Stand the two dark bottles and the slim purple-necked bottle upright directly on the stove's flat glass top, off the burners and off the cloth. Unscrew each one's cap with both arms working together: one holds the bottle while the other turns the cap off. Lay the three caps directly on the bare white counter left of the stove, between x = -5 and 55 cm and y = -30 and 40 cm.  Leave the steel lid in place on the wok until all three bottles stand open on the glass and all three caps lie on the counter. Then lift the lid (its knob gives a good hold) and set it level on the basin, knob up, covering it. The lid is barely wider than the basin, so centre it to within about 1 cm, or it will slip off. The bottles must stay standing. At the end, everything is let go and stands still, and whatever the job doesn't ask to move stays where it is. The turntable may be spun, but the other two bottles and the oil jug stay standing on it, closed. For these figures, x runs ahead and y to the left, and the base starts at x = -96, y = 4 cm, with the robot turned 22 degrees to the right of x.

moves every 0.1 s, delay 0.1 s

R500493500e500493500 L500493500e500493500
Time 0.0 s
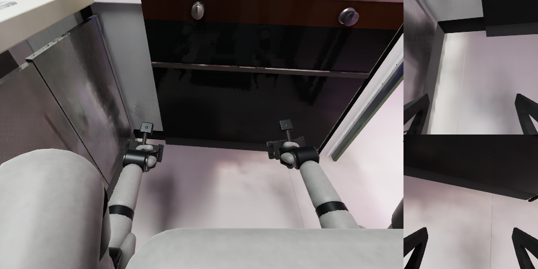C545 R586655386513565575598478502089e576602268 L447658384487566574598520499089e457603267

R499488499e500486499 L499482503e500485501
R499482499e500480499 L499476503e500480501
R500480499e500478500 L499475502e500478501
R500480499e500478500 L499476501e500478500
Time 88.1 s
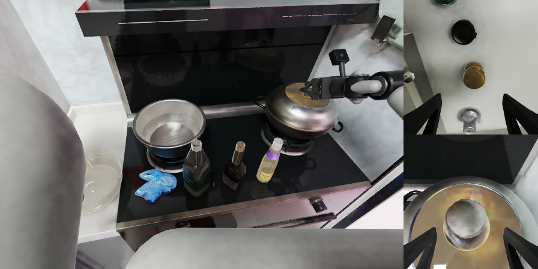C545 R601596408484556581598500519071e613562284 L372637267501600499510499401063e417519251

R497501513 L513464506
R498499507502500500460 L509473503
R498497504501500500460 L505482502
R500493502501500500460 L502492500
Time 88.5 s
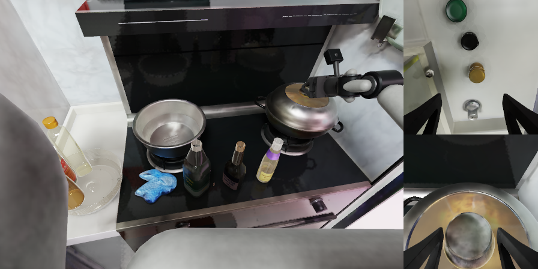C545 R600598412484555582598500519050e610562288 L377625269501600500510500401063e421509239

R501491502501500500460 L501496500
R501485502501500500460 L500498499
R501481501501500500460
R500473502
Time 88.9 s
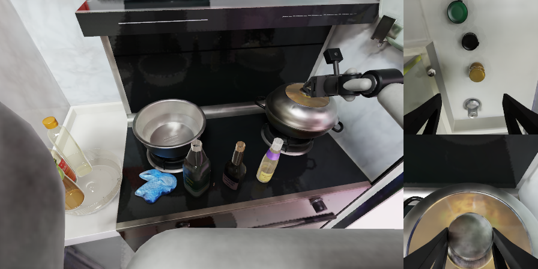C545 R600597411484556581598500520044e610562288 L377624270501600500511500401063e421508237

R501465503
R500465505503500500490
R503467506504501499490
R504476505504501499490e501497501
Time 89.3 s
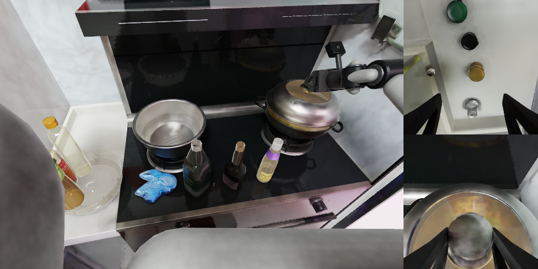C545 R598593411482557580598502521044e611560288 L377624269501600500511500401063e421508237

R503483503504501499490
R502487503503501500490
R500489503
R501488504
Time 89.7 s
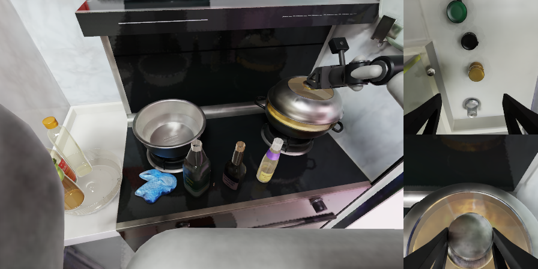C545 R600590411483557581598501520044e611560288 L377624269501600500511499401063e421508237

R501487504503500499490
R501488504503500499490
R501490503
R500493502
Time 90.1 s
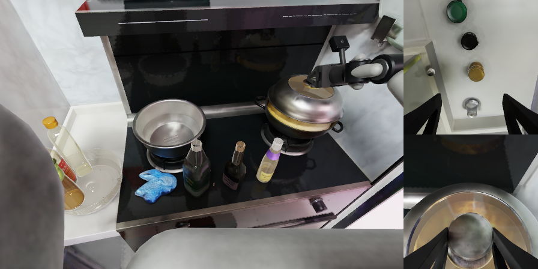C545 R600588412483556581598500520044e611559289 L377624269501600500511499401063e421508237

R500496501
R500498501
hold
hold
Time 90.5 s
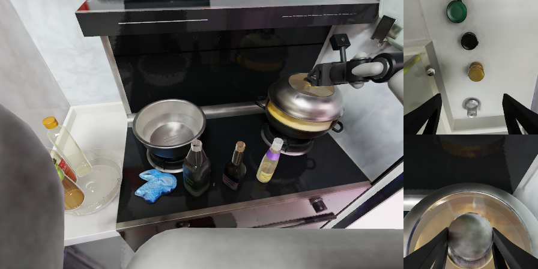C545 R599587412483555582598500520044e611559289 L377624269501600500511499401063e421508237

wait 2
R495500499
R489500498500498500490
R474501494500495501490
R462505491499494501490
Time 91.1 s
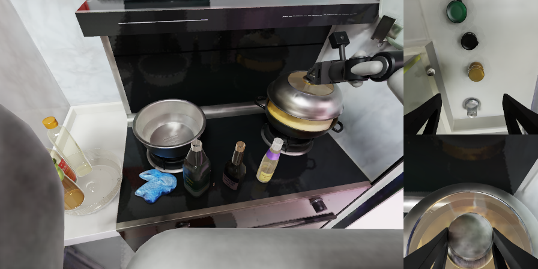C545 R597585412483553583598499521044e611559289 L377624269501600500511499401063e421508237

R449507488498492501490
R445507486498491500490
R439505486498490501490
R438505486498490501490
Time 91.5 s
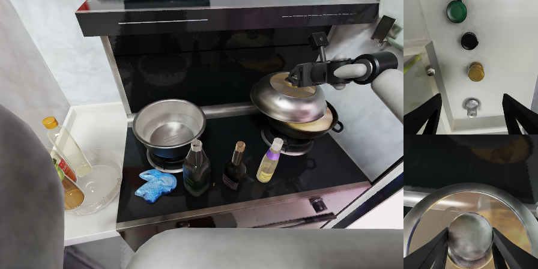C545 R578585408474553580595498532044e610562288 L377624269501600500511499401063e421508237

R439505487498491501490e484518507
R439502487499491500490e482519509
R438501488499490501490
R439504486498490501490
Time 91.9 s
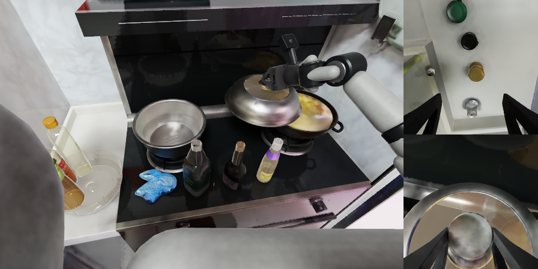C545 R554586403463554576590500544044e604567291 L377624269501600499511499401063e421508237

R440502487499491500490
R439498488500490500490e474514513
R437498488500490500490e471515513
R436500487499490501490
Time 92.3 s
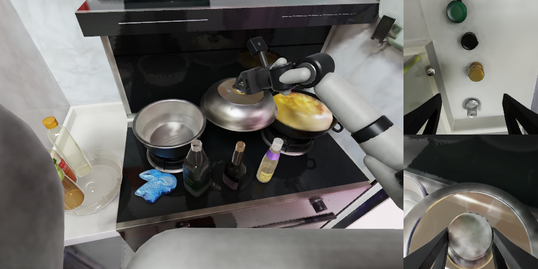C545 R532586398455554571584499554044e596571296 L377624269501600499511499401063e421508237

R435502484498489501490
R439500486499490500490
R441498489500490500490e467508512
R438500487500490500490e463509511
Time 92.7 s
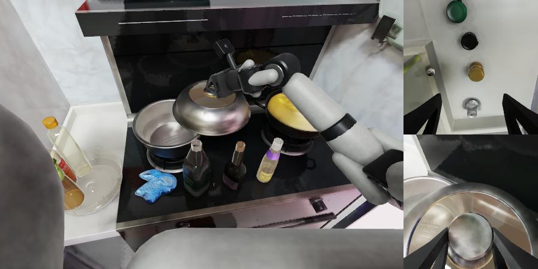C545 R508586393446555564576499565044e586573301 L377624269501600499511499401063e421508237

R435504484499490501490
R435508483498490501490
R444507487499492501490
R452504491500493501490
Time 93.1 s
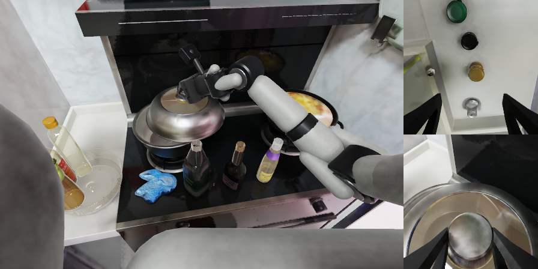C545 R486589388439555556567499574044e573574304 L377624269501600499511499401063e421508237

R465504491500495501490
R476502493500496501490e483507499
R487500496e489508497
R493502495
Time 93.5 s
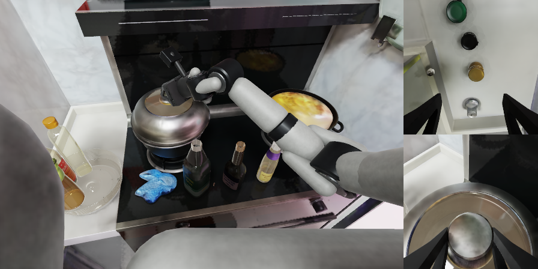C545 R475590387436554554563498577044e566574306 L377624269501600499511499401063e421508237

R496503494
R496502495
R496501495
R496502495
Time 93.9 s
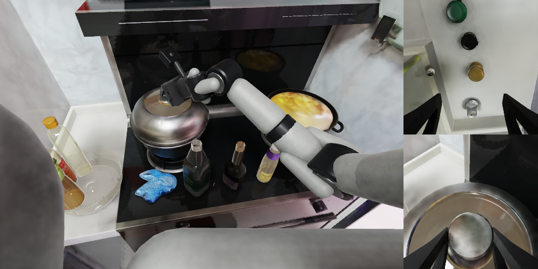C545 R475590386436554554563498577044e565575306 L377624269501600499511499401063e421508237

R496500496
R497499497
R498499498
R498500499
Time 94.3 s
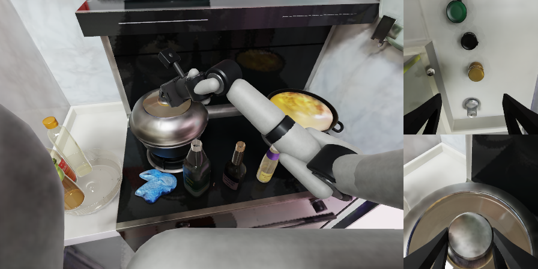C545 R474591386435554553563499578044e565576305 L377624269501600499511499401063e421508237

hold
hold
hold
hold
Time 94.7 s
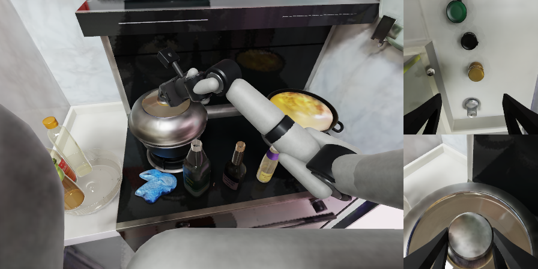C545 R473590385435554553563499578044e565576305 L377624269501600499511499401063e421508237

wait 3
R501503500
R502506500
R503509500
R504510502
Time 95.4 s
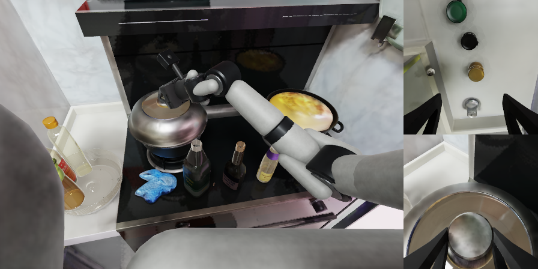C545 R473592385434555552562500578044e565576305 L377624269501600499511499401063e421508237

R504509503
R503507502
R502505502
R502507501e498507496
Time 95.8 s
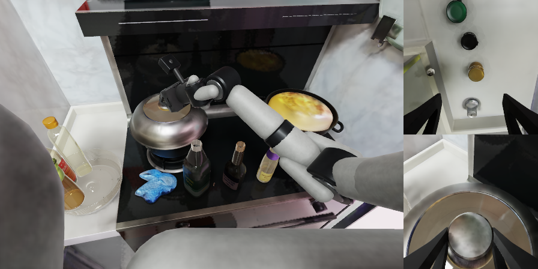C545 R474595385435555552562500578044e565577304 L377624269501600499511499401063e421508237

R502506501e498506496
R501501501
R501503500
R501502500
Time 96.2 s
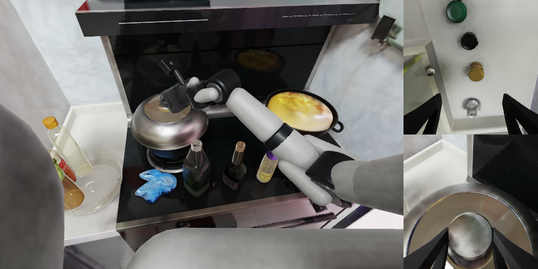C545 R474596385435554553562499578044e565578304 L377624269501600499511499401063e421508237

R501502500
R501502500
R501502500
hold
R501501500499501500528
R501501500500501500528
R500500500500500500525
R501502499500500500506
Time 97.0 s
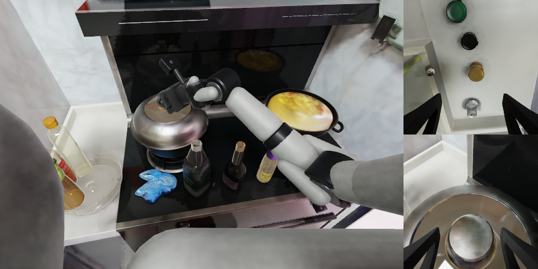C545 R474595385434554553562500578067e565578304 L377624269501600499511499401063e421508237

R502502500
R502501500
hold
R503498498
R506496496
R513491491
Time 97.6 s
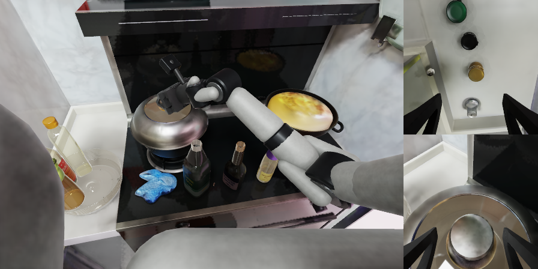C545 R474594385434553553562500578069e566579303 L377624269501600499511499401063e421508237

R519489486
R527484482
R531482478
R529484479
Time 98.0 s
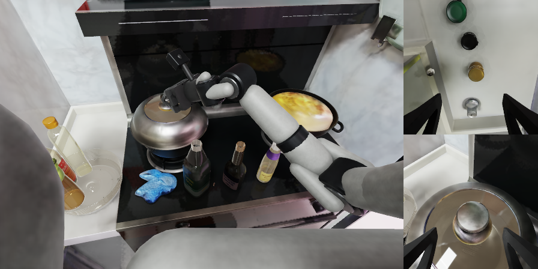C545 R481587379433552553562500578069e571581301 L377624269501600499511499401063e421508237

R524488483e509510489
R516494488e503509492
R510497492
R505500496
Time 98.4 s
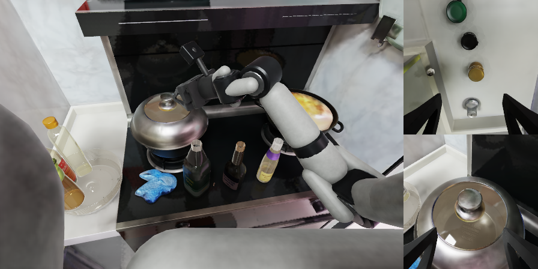C545 R489581373434552554563499578069e576584297 L377624269501600499511499401063e421508237

R503502498
R502502499
R502502499
R502502499
R501502499
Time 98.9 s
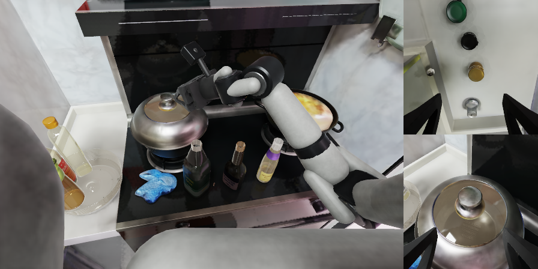C545 R490581373434553554563499578069e576584297 L377624269501600499511499401063e421508237

hold
hold
hold
hold
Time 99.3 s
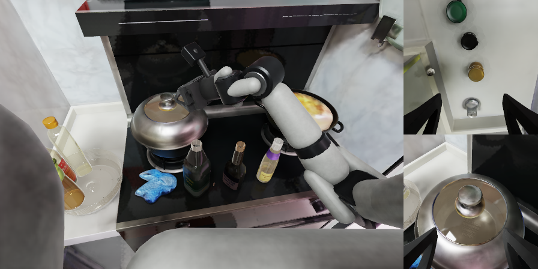C545 R490582372434553553563499578069e576584297 L377624269501600499511499401063e421508237

hold
hold
hold
hold
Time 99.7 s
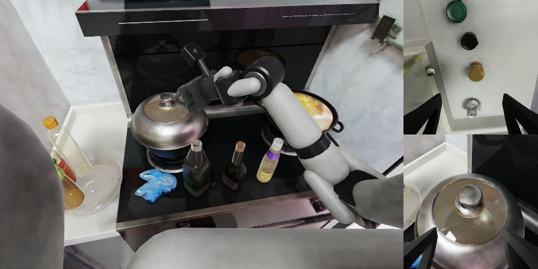C545 R490582372434553553563499578069e576584297 L377624269501600499511499401063e421508237

hold
hold
hold
hold
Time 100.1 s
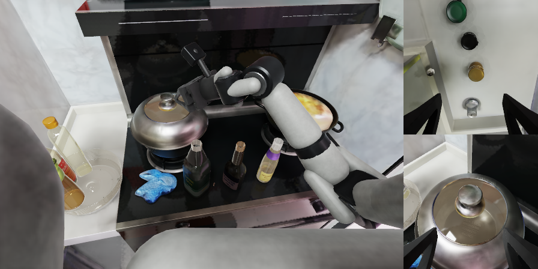C545 R490582372434553553563499578069e576584297 L377624269501600499511499401063e421508237

hold
hold
hold
hold
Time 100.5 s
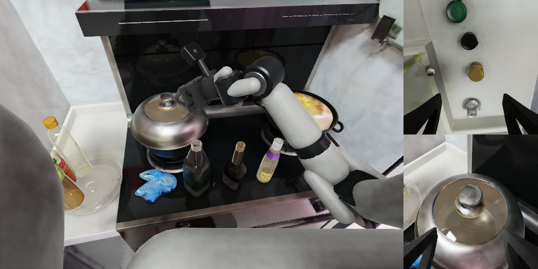C545 R490582372434553553563499578069e576584297 L377624269501600499511499401063e421508237

done
